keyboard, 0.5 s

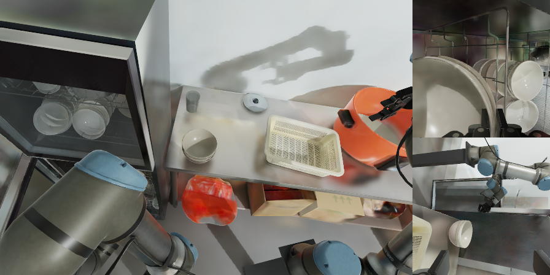R 670 514 509, -90 33 -29, -31 -94 -10, 88. L -271 893 397, 6 68 73, -5 73 -68, 10. Camera 939, 9 82 57, 99 -10 0

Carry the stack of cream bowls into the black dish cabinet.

L> d2 f10 w17 k1 x10
